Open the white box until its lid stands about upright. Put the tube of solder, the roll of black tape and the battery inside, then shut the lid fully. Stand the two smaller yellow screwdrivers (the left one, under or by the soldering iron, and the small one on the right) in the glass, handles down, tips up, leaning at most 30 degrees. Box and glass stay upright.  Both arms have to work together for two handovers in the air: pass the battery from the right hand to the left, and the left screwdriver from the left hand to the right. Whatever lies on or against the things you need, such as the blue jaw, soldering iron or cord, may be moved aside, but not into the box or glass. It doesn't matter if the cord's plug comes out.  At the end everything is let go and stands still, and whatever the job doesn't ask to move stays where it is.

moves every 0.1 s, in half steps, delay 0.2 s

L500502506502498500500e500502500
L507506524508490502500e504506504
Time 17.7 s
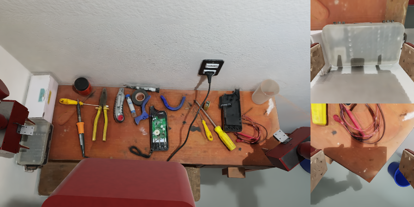C571 R604693285497596527580486558074e629678227 L399693292500600498494498400075e418554276

L512512543514482501500e508510506
L515516565520474501500e511516509
L518516581526464503500e513520511
L523516593530456500500e517522511
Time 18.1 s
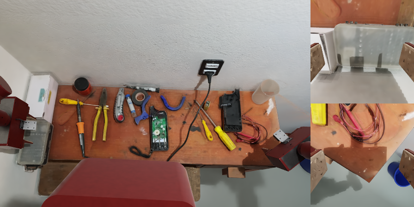C571 R604693285497596527580486558074e629678227 L400694299499600506505506400075e419555277

L523514601534450498500e519528513
L521510605538442496500e521530515
L523506603542436492500e523534515
L521504595544432490500e523536515
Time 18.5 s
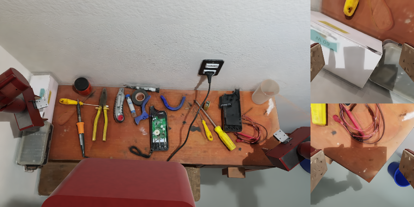C571 R604693285497596527580486558074e629678227 L404697320492596529540529413075e423560279

L516500581543426486500e525538513
L511500564541422484500e527540513
L508500546541420482500e527542511
L505502524541416480500e527542511
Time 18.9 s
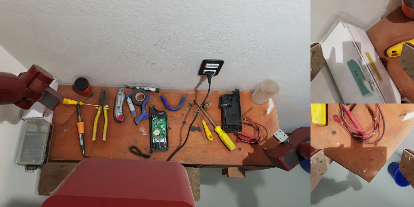C571 R604693285497596527580486558074e629678227 L407697341478583551579546460075e428568282

L504506500539418480500e524542509
L503510476535418480500e524542507
L504514456531418482500e524542505
L509516437529420486500e524542503
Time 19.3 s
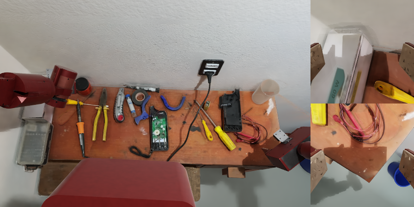C571 R604693285497596527580486558074e629678227 L408697345455571554589534530075e433577284

L512518421525424489500e522540503
L517520411522428491500e520536501
L523516407518434495500e520534499
L527514406512440497500e516530499
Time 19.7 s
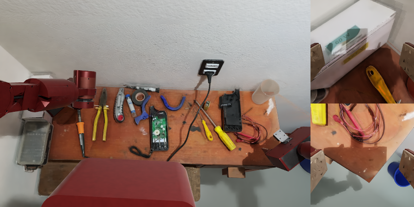C571 R604693285497596527580486558074e629678227 L409699332434566536557512581075e438585285

L528510412508448498500e514526499
L526506421506456500500e512520497
L525504435504466502500e510518497
L519502451502476502500e508514498
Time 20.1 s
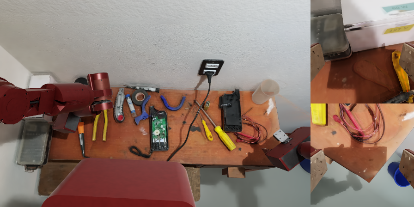C571 R604693285497596527580486558074e629678227 L415702313425565512517502598075e441591285

L513502471500486500500e504508500
L505502488500494500500e502504500
L502502494
L502500496
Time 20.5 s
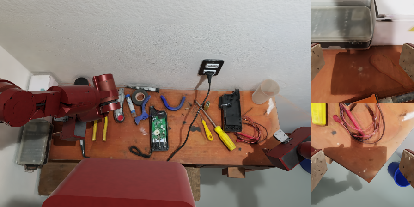C571 R604693285497596527580486558074e629678227 L418702305424564502502500600075e443593285

L502500496
L504502496
hold
hold
hold
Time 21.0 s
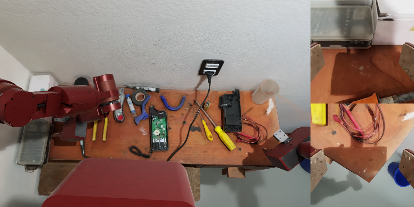C571 R604693285497596527580486558074e629678227 L418702305423564501502500600075e443594285

hold
L480510503500500500488
L462518506500500500488
L452526508500500500479
L448534511500500500481
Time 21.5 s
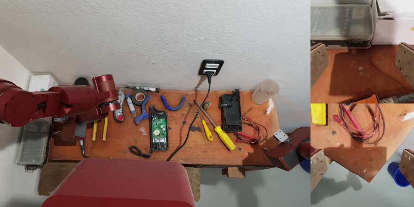C571 R604693285497596527580486558074e629678227 L416703305424565502502500600065e442594285

L458518508500498500490
L468500506500498500493
L476488505e474486509
L480480503e476480507
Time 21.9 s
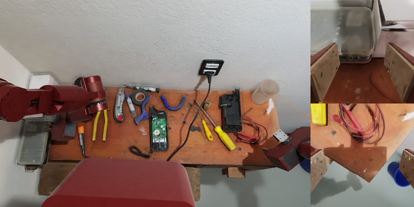C571 R604693285497596527580486558074e629678227 L407708307424564501501500600043e437597288

L482470501
L486460501
L476452501
L464448502
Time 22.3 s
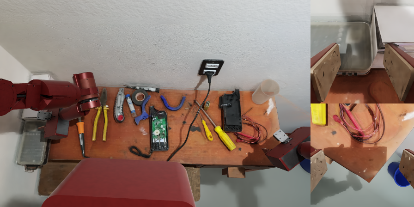C571 R604693285497596527580486558074e629678227 L402703307423564501501500600042e433591289

L450454503
L438464503
L448476503
L460486502
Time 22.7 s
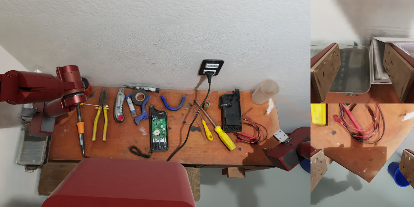C571 R604693285497596527580486558074e629678227 L393693307424564501501500600042e428581288

L480494501
L496498500
hold
Le492504504
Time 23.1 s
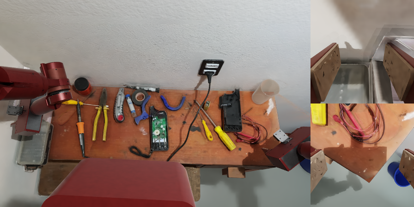C571 R604693285497596527580486558074e629678227 L386690307423564501500500600042e423577288

L502504498e502502500
L510510493496500496500e510502497
L525518487491498490500e504502500
L537528482489496485500e502504502
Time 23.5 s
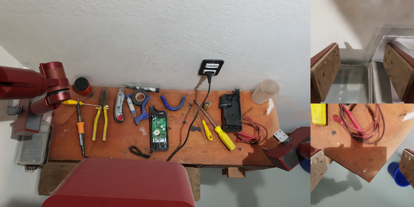C571 R604693285497596527580486558074e629678227 L386691307424565500500500600041e423577289

L551536477487496481500e502506502
L563540477487494477500e502508502
L575542478484494471500e504508502
L587544479484494467500e504508502
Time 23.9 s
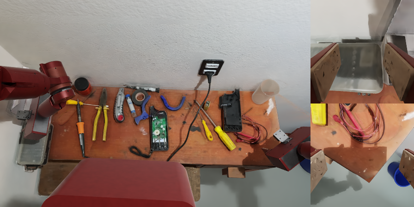C571 R604693285497596527580486558074e629678227 L395697303433573492498510600041e424578289

L599544485488494465500e504510502
L610540492490496460500e506510502
L616536502492496458500e506510502
L623530512496496458500e506512502
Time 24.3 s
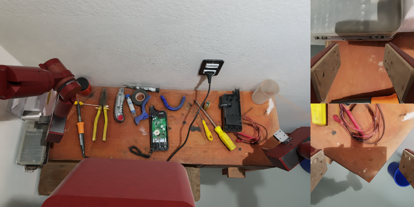C571 R604693285497596527580486558074e629678227 L416707299455587481499521598041e425580289

L625524522500496458500e506512502
L624516532504496458500e506512502
L620508540506498460500e506510502
L615500546510498461500e506512502
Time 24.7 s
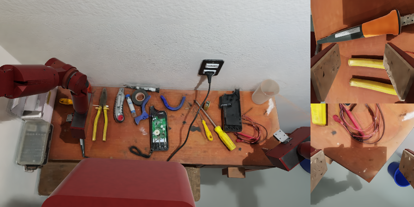C571 R604693285497596527580486558074e629678227 L443713303485597479504522597041e427583289

L605494553512496463500e504510502
L595488557512496467500e504512502
L583484558513496471500e506510502
L571484554515496475500e504508500
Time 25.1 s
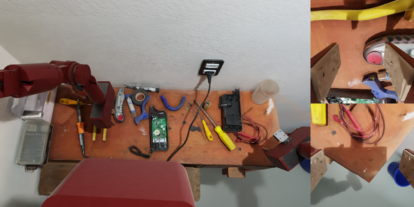C571 R604693285497596527580486558074e629678227 L467713315514598487508512599041e428585289

L559484549513496479500e504508502
L546484544511496483500e502508502
L536486536509496488500e502506500
L525490525505498490500e502504500
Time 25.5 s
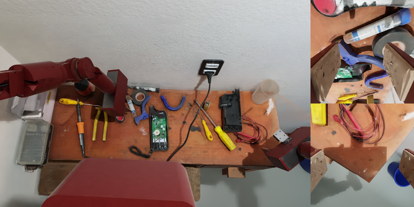C571 R604693285497596527580486558074e629678227 L482709327531595499507499600041e429587289

L515494511504500494500e500502500
L504498502e498500500
hold
hold
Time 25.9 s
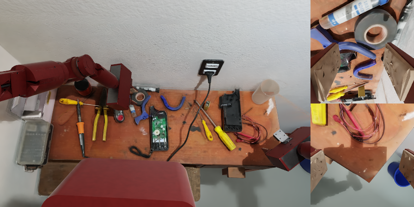C571 R604693285497596527580486558074e629678227 L486707332537593504505494600041e430587289

hold
hold
hold
hold
hold
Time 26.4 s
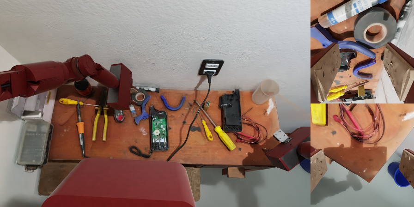C571 R604693285497596527580486558074e629678227 L486707332537593504505494600041e430588289

L504516500500506500500
L508532498498510500500
L508546498498510500500
L510550497500512500500
L510544497500506500500
L508538498
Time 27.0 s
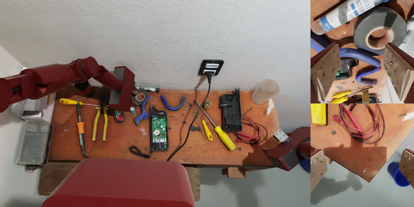C571 R604693285497596527580486558074e629678227 L488714332538593501512494599041e431595290

L508532498
L506530498
L502516498498500500460
L500504498498500500460
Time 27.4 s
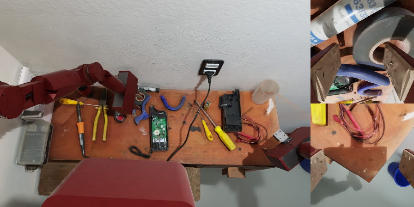C571 R604693285497596527580486558074e629678227 L490722332537593500514494599041e432603290

L500502498500500500476
L500502500500500500476
L500500500500500500476
hold
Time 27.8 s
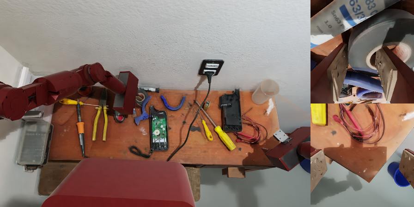C571 R604693285497596527580486558074e629678227 L490723332538593500514494599026e432605290

hold
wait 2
R485502513502492506494 L500480502
R469504526505486514494 L498460502
R448506543509478522486 L492444500502498502490
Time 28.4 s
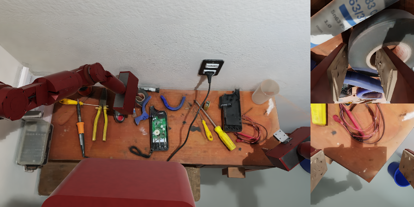C571 R603693286496596527580486559072e629678227 L490723332537593500514494599026e432604290

R433508558513470527487 L488438497502498504490
R420514572516464533486 L460434494501498514490
R412522581516462535489 L435434487499498522490
R416532582514466531495 L415430490501496526490
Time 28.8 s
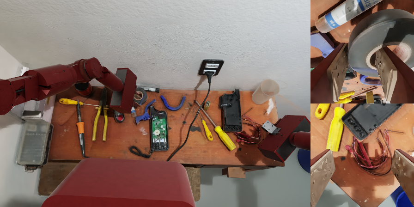C571 R591695297473591532568494573053e625680227 L487711330534594500513495599026e432592289

R420540584512470529500 L406428493502496530490
R432538574509474526500 L396436497502496532490
R441534563507478520500e454496538 L390450500502494532490
R456524546505486514500e460496532 L384468506502494532490e495468486
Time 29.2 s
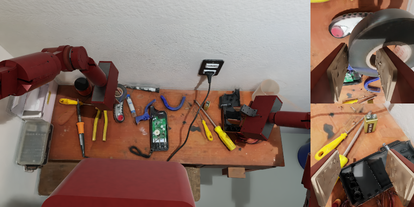C571 R574703315445578530547499588045e617681231 L468697328514599501511498599026e435574283

R470514532505492510500 L380482512502496532490e488484497
R485506517502496506500 L378492512502496532490
R496502502 L380496512502494532490
R500500500 L382498512500494532490
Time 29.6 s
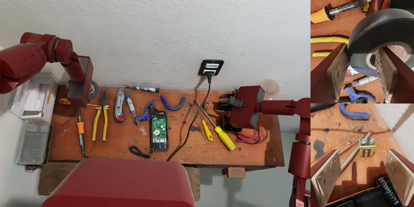C571 R565708323435571526538500593045e610681237 L442691329489599502507499600026e435568279

L384498510500494530490
L398498507501496526490e485512513
L412496507501498524490e483512515
Re484502501 L436498507499498516490
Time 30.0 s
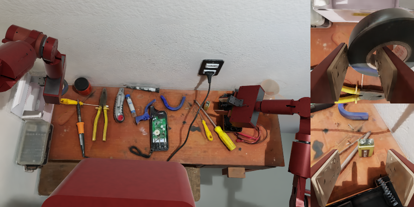C571 R565708324435571526538500593045e610680238 L416690331466594501502500600026e435571280

Re482502501 L458500504499498510490
L480500501
L496500500
hold
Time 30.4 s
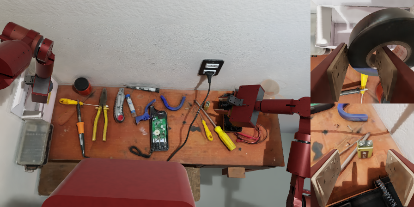C571 R565707324435571527538500593045e608681238 L405690332456590500501500600026e433573282

hold
hold
hold
hold
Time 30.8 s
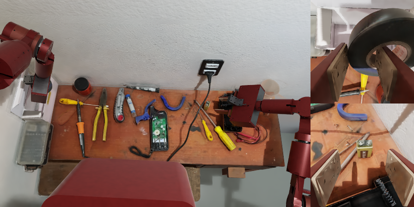C571 R565707324435571527538500593045e608681238 L404690332456590500501500600026e433573282

hold
R492510504500496500500 L490512499500502502490
R483522511 L478524497
R477528513500496500500 L462534498500506504490
R473530515500494500500 L450538501500508506490
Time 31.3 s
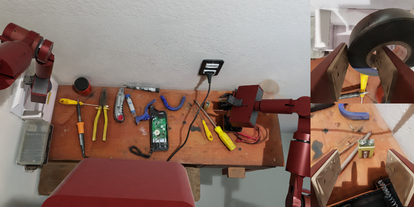C571 R564709324434571525536501593045e607680239 L403692333455589501502500600026e433574283

R475526513 L466544502500506508490
R478522509 L484548503500504508490
R480518507 L490552501500502508490e497548516
R482518507e474500503 L494554498498500508490e495550516
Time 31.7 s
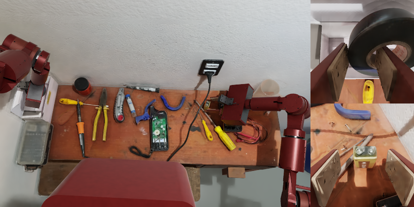C571 R558715327433571523534501594045e604680241 L394700332451587503505500600025e432581285

R490510505500500500460e478500503 L498546500498500498490
R496500502500500500460 L496540504500500492490
R500500500500500500476 L494532508499500490490
R500500500500500500476 L494528506499500490490
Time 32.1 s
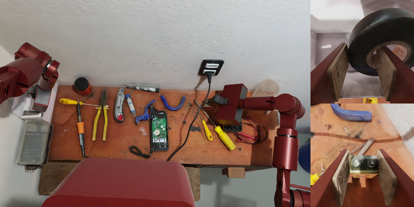C571 R555718328433571523533500594025e600680241 L394711333449586503506500600025e430590288

R500500500500500500476 L496516502500500496514
L500504500500500498512
hold
hold
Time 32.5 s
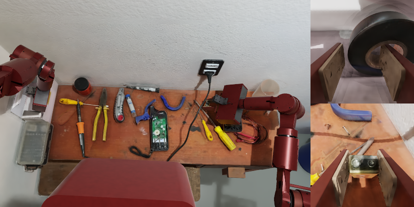C571 R555718328433571523533500594025e600680241 L393715334454589503506500600036e426592290

hold
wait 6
R502486494496502502490 L508482498
R501470490492502504490 L516464497498500502500
R501456484486504509490 L524448499
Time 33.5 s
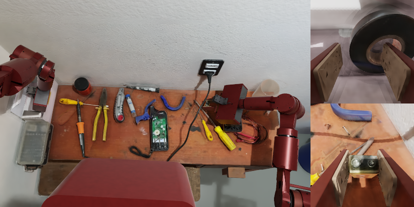C571 R555717328433571523534501594025e600680242 L393715334454589503506500600038e426591290

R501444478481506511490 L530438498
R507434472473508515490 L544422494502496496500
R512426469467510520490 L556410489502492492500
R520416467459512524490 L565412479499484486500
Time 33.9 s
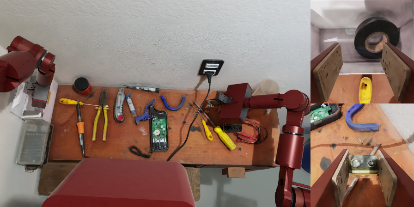C571 R555707323429568516537516592025e601678244 L399703333454589502505500600038e429582287

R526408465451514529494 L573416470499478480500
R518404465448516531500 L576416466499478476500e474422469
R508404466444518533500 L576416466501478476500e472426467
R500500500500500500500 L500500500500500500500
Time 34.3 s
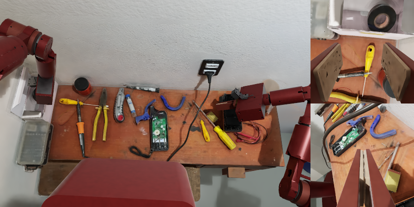C571 R560688316417556503539554575000e603674249 L414685328466594497493501600038e430567281

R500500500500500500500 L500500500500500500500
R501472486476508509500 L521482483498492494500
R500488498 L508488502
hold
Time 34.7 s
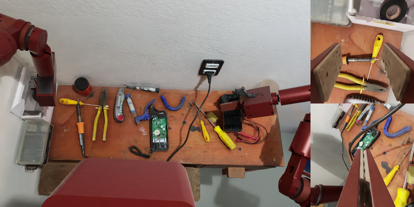C571 R560681313413549499538568562000e603673251 L419679324472596494487503599038e427560278

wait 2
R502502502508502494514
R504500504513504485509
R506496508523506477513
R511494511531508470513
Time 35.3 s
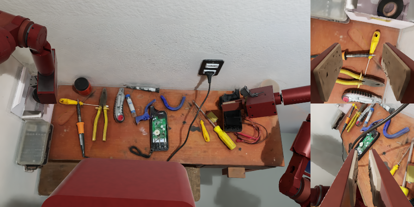C571 R561680313414552502541565564010e603673251 L420678325473596494486502599038e427559277

R511506511526508467516
R511520509522508467513
R510542507507506472506
R510562507493506476500
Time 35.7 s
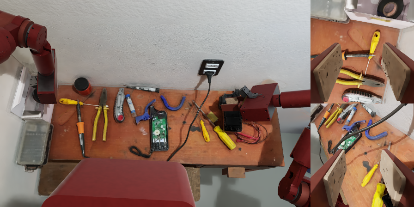C571 R562680315429568518556540572035e603675248 L420678325473596494486502599038e427559277

R508580508485506479500
R506592508477506479500
R506584508479504481500
R506574506481504485500
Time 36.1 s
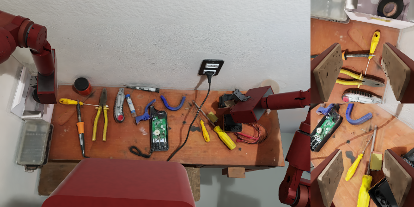C571 R565696317443581516566534567039e603676247 L420678325473596494486502599038e427559277

R504546502488502491500
R502522502494502494500e482498505
R500516502e480500503
R498514500496500498500
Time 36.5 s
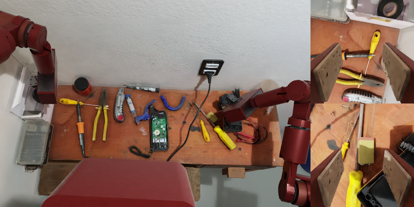C571 R567709318452588507572534561039e602676248 L420678325473596494486502599038e427559277

R500508500
hold
hold
hold
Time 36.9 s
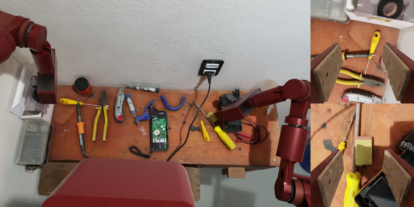C571 R566711318453588505572535560039e600675249 L420678325473596494486502599038e427559277

R494514502
R486526507
R482530507502498500495
R482532507502498500495
R484528505
